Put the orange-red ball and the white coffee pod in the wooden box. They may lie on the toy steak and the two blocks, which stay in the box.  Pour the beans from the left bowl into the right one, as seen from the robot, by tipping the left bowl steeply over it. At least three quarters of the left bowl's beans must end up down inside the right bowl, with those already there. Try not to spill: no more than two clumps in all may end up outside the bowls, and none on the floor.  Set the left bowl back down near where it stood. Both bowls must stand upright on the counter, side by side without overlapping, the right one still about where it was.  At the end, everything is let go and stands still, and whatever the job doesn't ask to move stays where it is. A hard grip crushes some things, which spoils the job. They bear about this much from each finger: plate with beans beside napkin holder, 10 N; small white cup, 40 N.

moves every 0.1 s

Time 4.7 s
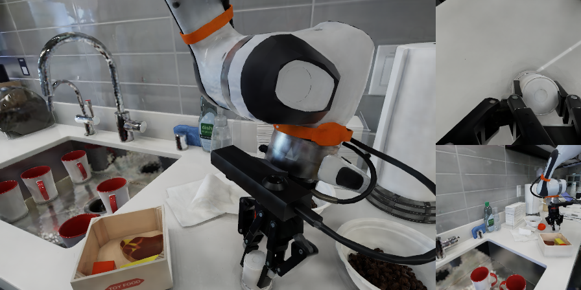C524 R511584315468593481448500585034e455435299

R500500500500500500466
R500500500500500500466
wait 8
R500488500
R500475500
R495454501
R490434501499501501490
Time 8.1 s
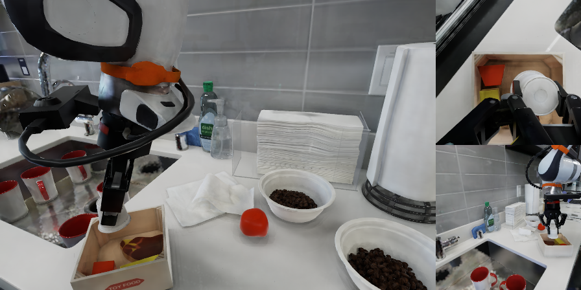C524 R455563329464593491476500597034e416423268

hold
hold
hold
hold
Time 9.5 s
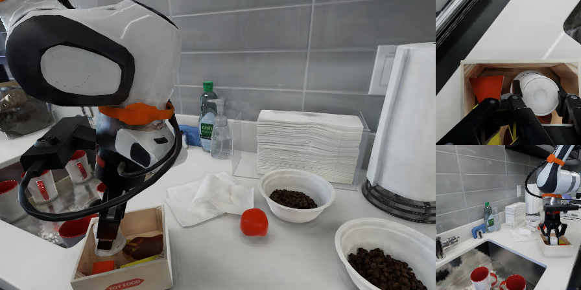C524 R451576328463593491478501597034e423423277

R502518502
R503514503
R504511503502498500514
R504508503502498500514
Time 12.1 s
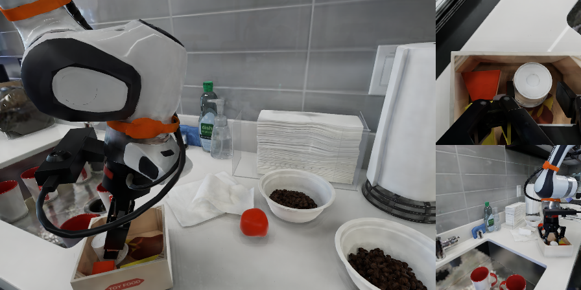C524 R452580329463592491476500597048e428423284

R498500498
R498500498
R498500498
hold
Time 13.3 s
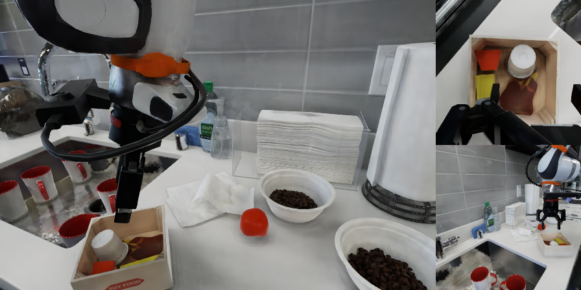C524 R462561332467594495473496596078e418423270

R592510512498490496500
R597522514497489497500
R602529516496488496500
R604533518496487495500
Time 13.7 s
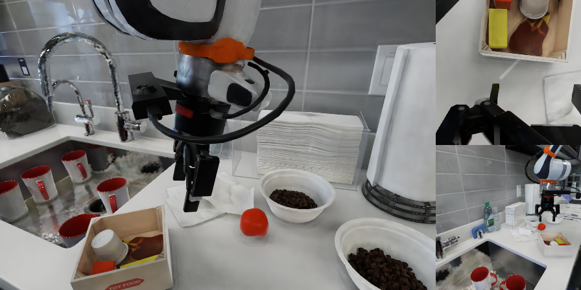C524 R487561335473596495465495594078e430424281

R603535519496487495500
R585540517497489496500
R568545514497491497500
R544538509497493498500
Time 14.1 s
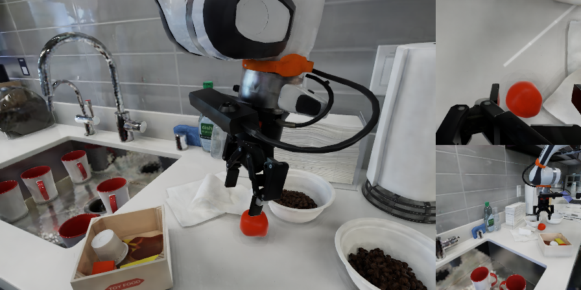C524 R509569338477597492458498591078e444429294

R526528507497495499500
R515518507498497499500
R511510506499497499500
R509508506
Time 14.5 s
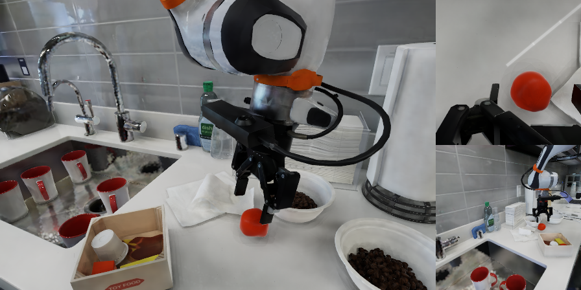C524 R513572339477597490456499590078e448432299

R508508505
R506508504
R504508503
R502506502
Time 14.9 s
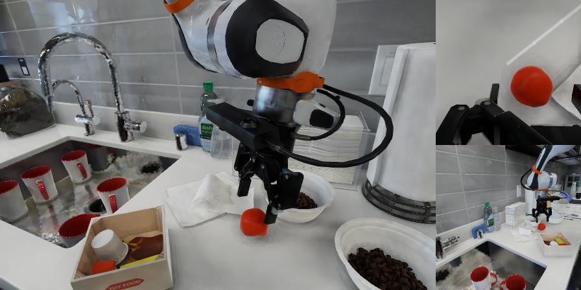C524 R514574340478597489455499589078e450433300

R501503502
hold
R500498500
R500497499
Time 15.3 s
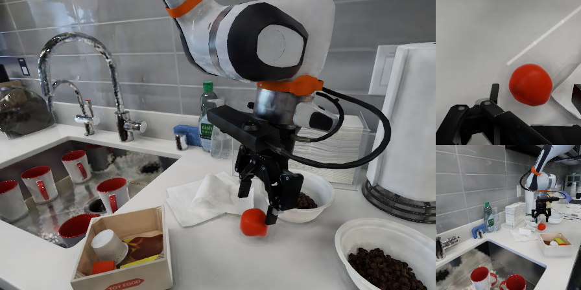C524 R515575340478597489454500589078e450433301

R499497498
R499498498
R499498498
R499498498
R499498498
R499498498
R498504498
R498510498
R497516498
R497523498
R498527499
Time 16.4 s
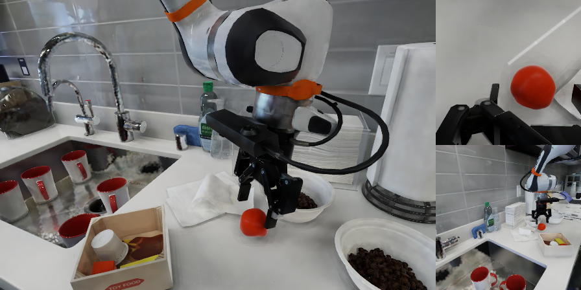C524 R514577339479597488454500589078e451434302

R498529500
R498523502
R498516503
R498510504
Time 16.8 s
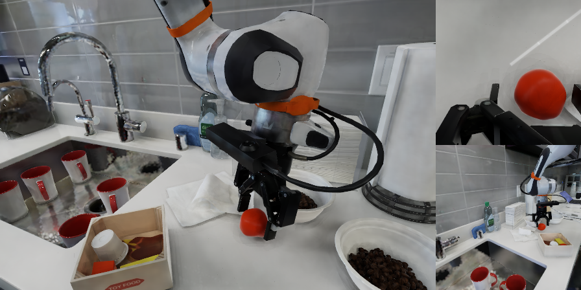C524 R514582338479597487454502589078e453436304

R499507505
R499506505
R499506505
R499506504502501501460
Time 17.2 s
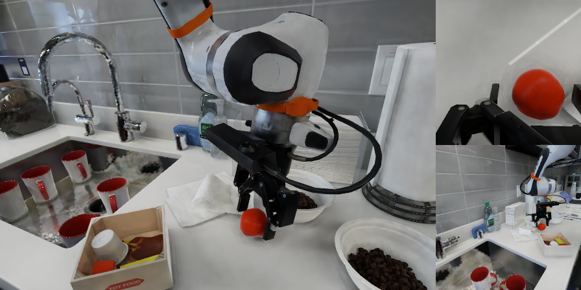C524 R514583339479597488454501589077e453436304

R499505502501501501460
R500503501500500500460
R501501500500500500460
R501500501500500500460
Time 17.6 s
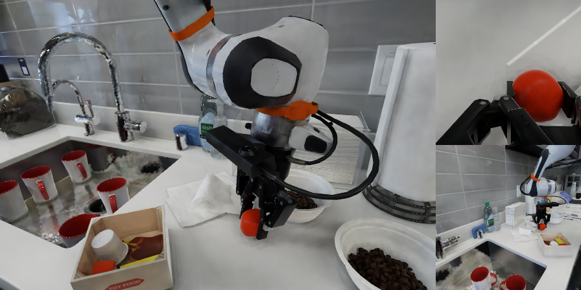C524 R514584340478597489454500589049e454436305

R501500500500500500460
R501500500500500500460
R501500500500500500460
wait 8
R500489500
R500478500
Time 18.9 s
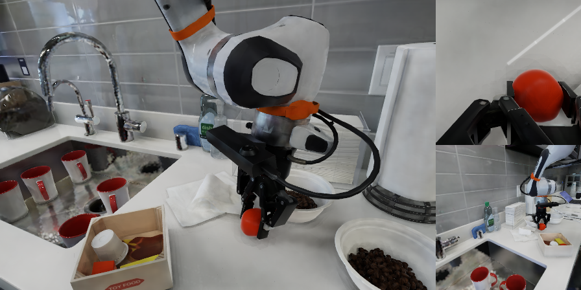C524 R514583340479597489454500589049e453436304

R497458499
R491440497
R469434491499503501490
R449436485498507500490
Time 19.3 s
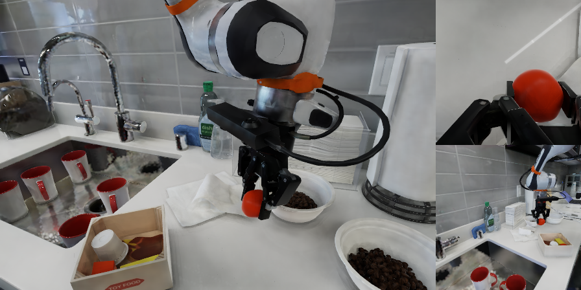C524 R514572342478597491455498589049e448432299

R426454480498510500490
R410472477498511500490
R401485475498511500490
R401492474498511499490
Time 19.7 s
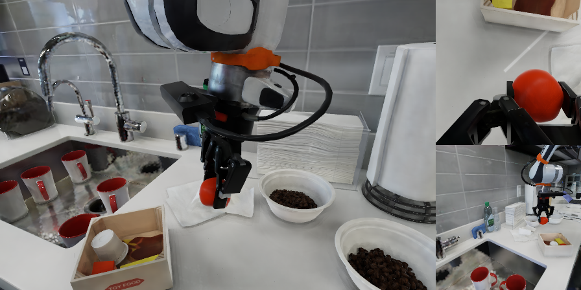C524 R493565338475597492464499593049e435425287

R408494476499510498490
R415494477500510497490
R428494481501509497490
R439494484501509497490
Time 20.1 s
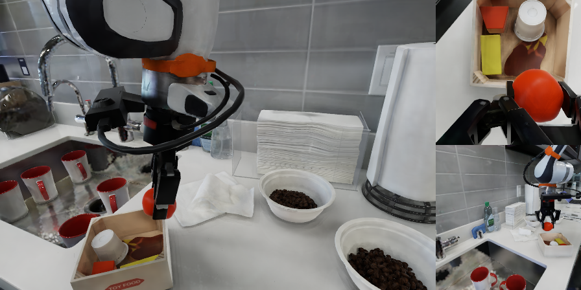C524 R471564333475596492471501596049e423423276

R458494489502507498490
R473495493502505498490
R484496496502503498490
R489498497501503499490
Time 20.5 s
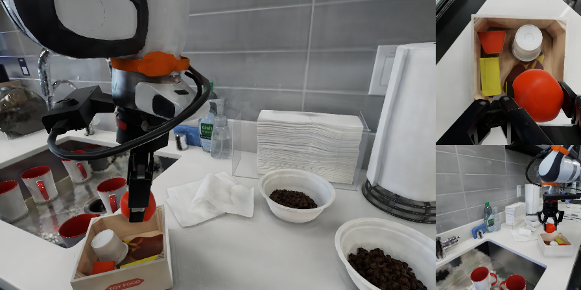C524 R465563331476597493474500597049e417423269

R490499498
R490499498
R491499499
R494499499
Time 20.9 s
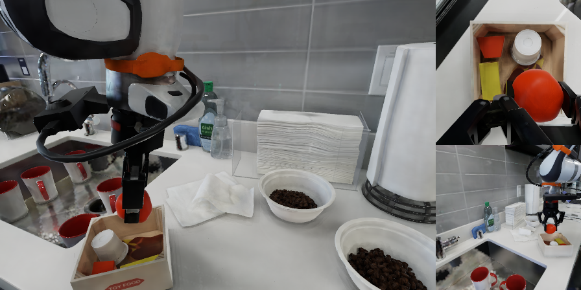C524 R463564331476597494476500597049e416423268

R497498499
R499499499
hold
hold
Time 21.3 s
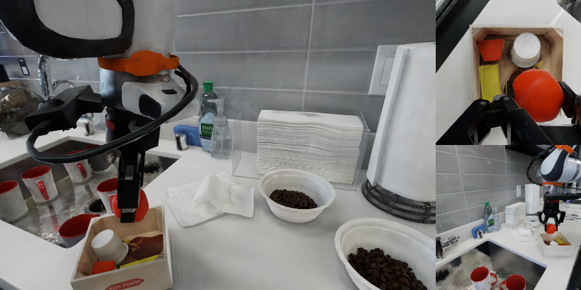C524 R462563331477597495477500597049e415423266

hold
hold
hold
hold
R502512501
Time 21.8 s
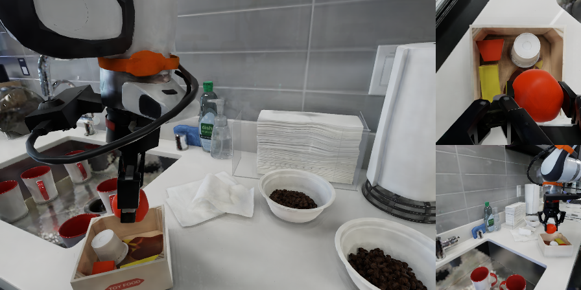C524 R462563331477597495477500597049e415423266

R502522501
R502533501
R502540500
R502539499
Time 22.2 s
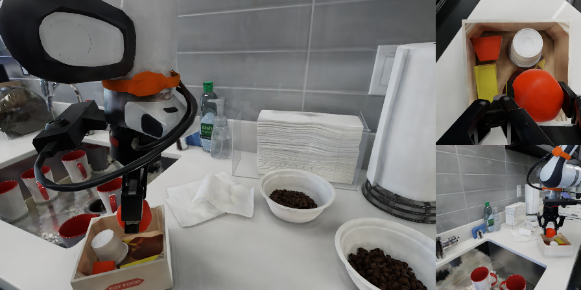C524 R462570331477597496478499598049e419423272

R503536499499497501490
R503528500499497501490
R503521500499497501490
R503515501
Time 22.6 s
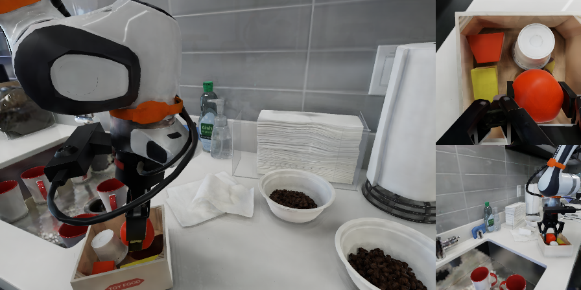C524 R462578330477597494477501597049e426423280

R504511503
R504507503501498501514
R504504503501498501512
R504503503500498501512
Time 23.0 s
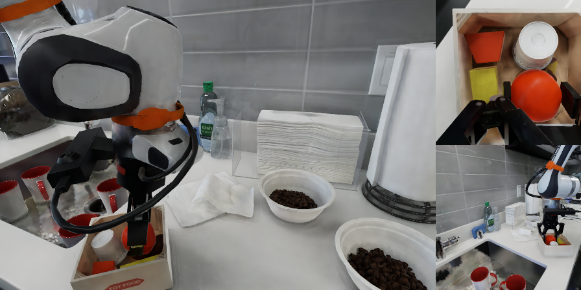C524 R462580330477597494477501597058e427423282

R503502503500498501506
R503502503
R502503502
R501503501
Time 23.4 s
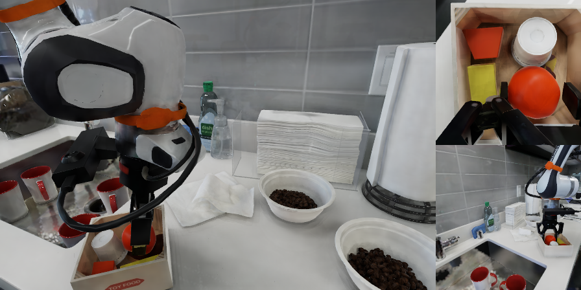C524 R463580331477597494476500597061e428423283

hold
hold
hold
hold
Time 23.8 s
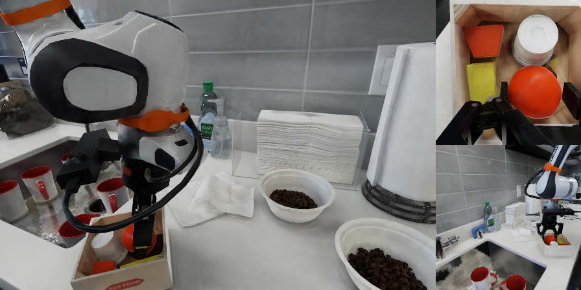C524 R463580331477597494476500597061e429424284

R499498500
R499498500
R499498500
R499498500
R499498500
R499498500
R499498500
R499498500
R499498500
R499498499
R499499499
R499499499
R499500499
R499500498
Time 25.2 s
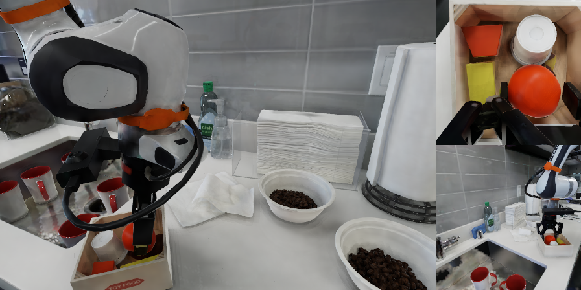C524 R463580332476597494475500597061e428423283

hold
R499485499
R499469499
R503448500500499499500
R508432502500498497500
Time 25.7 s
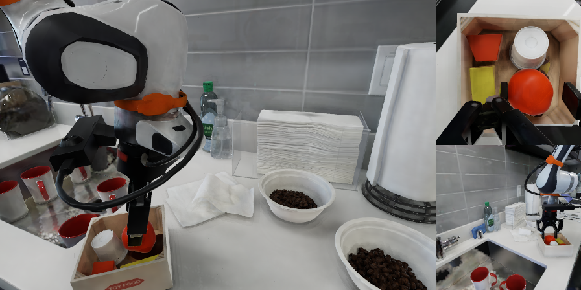C524 R462573332474596493474500597061e424423277

R524441509499490492471
R537457515498482487471
R547482520495476484474
R553500524493472483484
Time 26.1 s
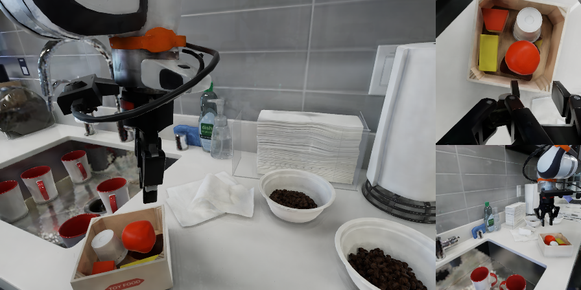C524 R471558336488599490458504591035e417423269

R557512528491469483493
R561519533492467484500
R562523536492466484500
R561524538493466485500
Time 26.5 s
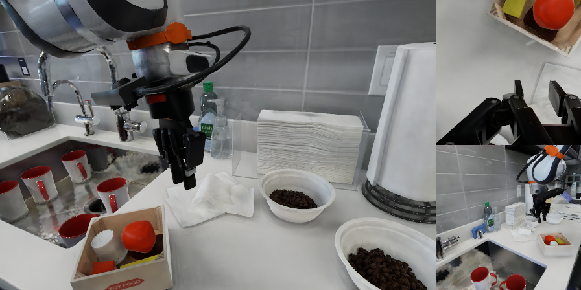C524 R486559343511598481434521572032e423423278

R561523539493466485500
R559522540494465485500
R559522541494465486500
R557522542494465486500
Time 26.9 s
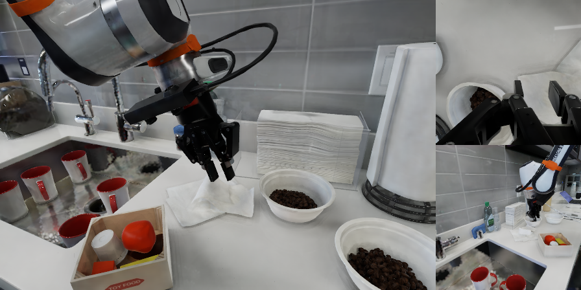C524 R503562351534592481419538545032e431425289

R553522541495467487500
R550523541496469488500
R534521531498479492500
R519519523500488497500
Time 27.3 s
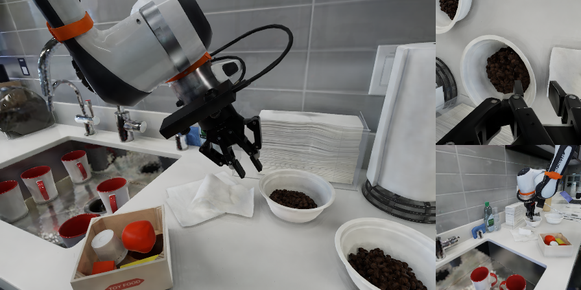C524 R517564358549586487416551520032e438428296

R507517517501493500500
R501513514502495501500
R500512512502496501500
R499512511502497501500
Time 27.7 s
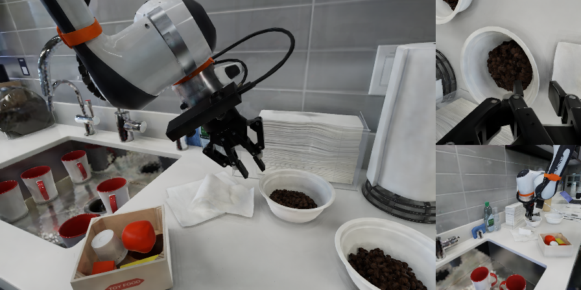C524 R518565360551586489416552517032e440429298

R499511509
R500509506
R500506504
R501502502
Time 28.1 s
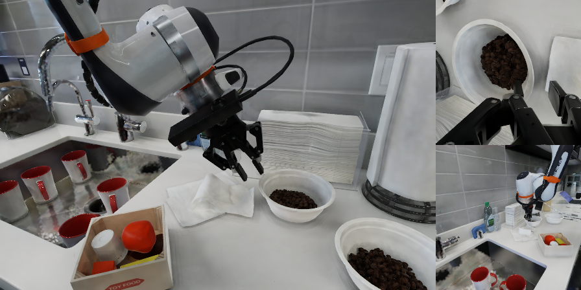C524 R518568362550586490415551516032e442430300

hold
R500498499
R499497499
R499498499
R499498499
R498498499
R498498499
R498498499
R498498499
R502504498
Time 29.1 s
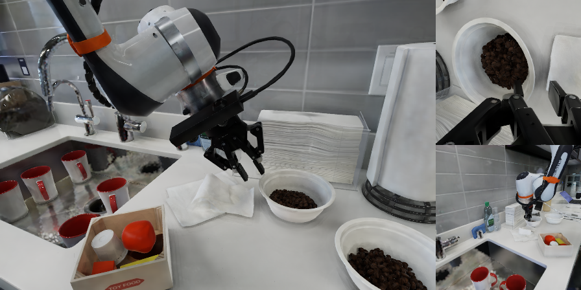C524 R518568363550586490415551516032e442430301

R506510497
R510518496
R513525496
R516531497
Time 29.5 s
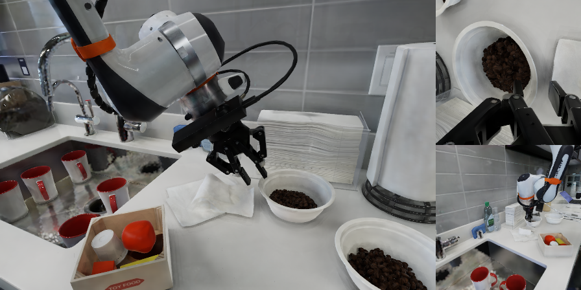C524 R520571361551586490416552516032e444431302

R518533498
R519533500
R519531501
R515524503
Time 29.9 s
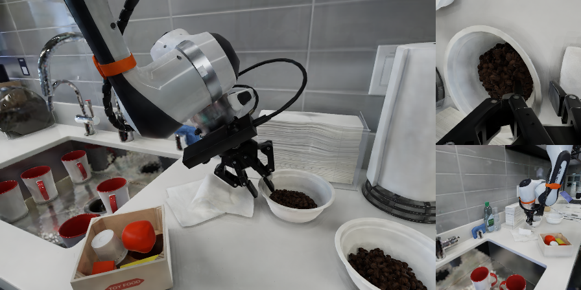C524 R523578359550586490416551517032e449434306

R511517504
R507511504
R506507503
R505505502
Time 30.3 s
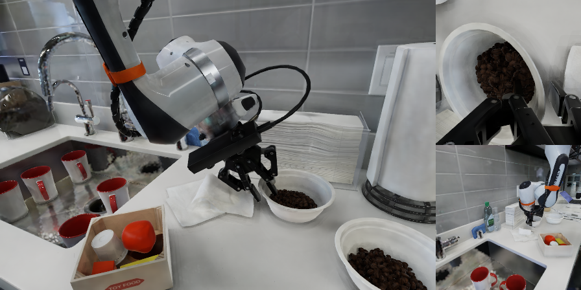C524 R525580360550586490416551517032e451436307

R504505502
R502504501
R501503501
hold
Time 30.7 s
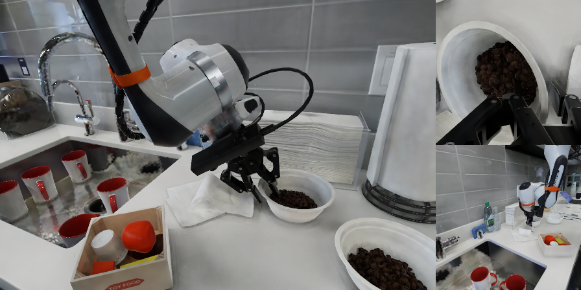C524 R526581360550586490415551517032e452437308

hold
hold
hold
hold
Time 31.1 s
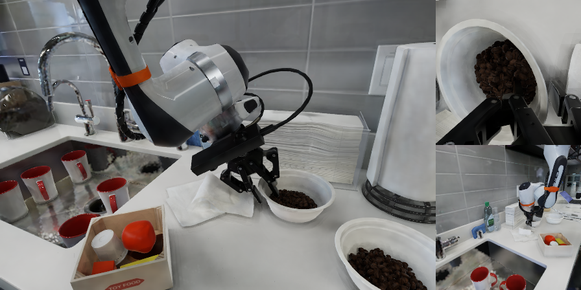C524 R526582361550586490415551516032e452437309

hold
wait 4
R499499499500500500476
R499499499500500500476
R499499499500500500478
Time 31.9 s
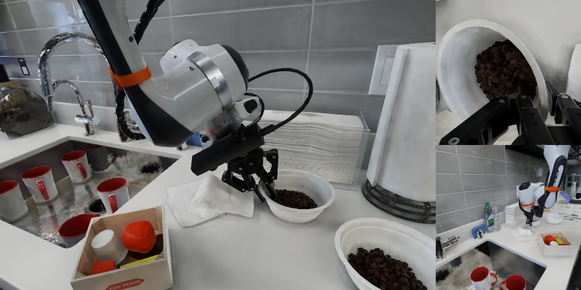C524 R526582360550586490415551516015e452437309

R499499499500500500488
hold
hold
hold
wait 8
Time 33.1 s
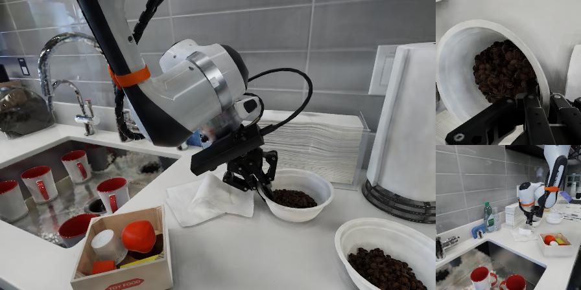C524 R526581360550586490415551516007e452437308

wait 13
R500493500
R499486500
R497476499
R495468497
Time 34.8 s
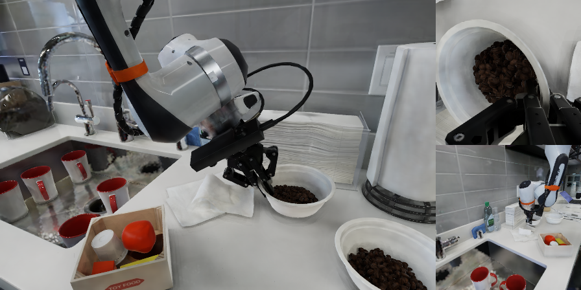C524 R526578361550586491416551517007e450435307

R493463495
R492461493
R492464492
R492468492497499501500
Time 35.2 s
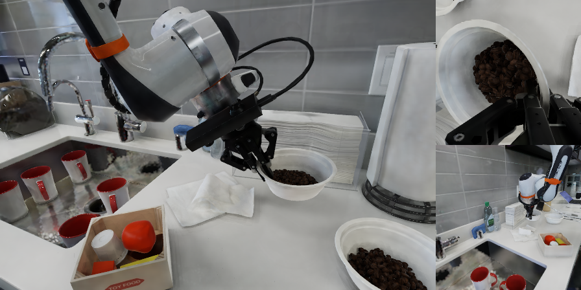C524 R525568361551586492416551518007e445431301

R494479492497499501500
R495489493497500502500
R496496494497500502500
R498500495497500502500
